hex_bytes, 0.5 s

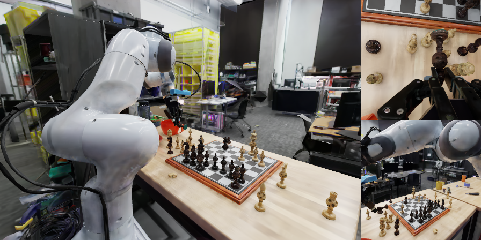R -21 262 961, 25 87 -42, -70 -14 -70, 15. Camera 387, 0 24 97, 100 0 0

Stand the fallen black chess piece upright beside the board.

9C16F277676442A5DEFFE
